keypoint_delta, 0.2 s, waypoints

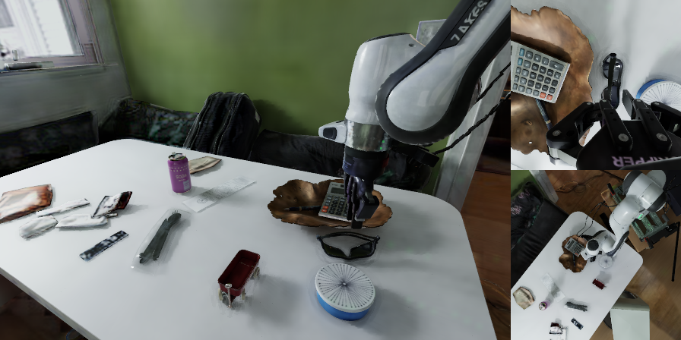R 200 338 458, 0 100 0, -4 0 -100, 26. Camera 431, -1 43 90, 100 3 0

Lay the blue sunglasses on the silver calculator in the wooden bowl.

R494508504499500495499500505
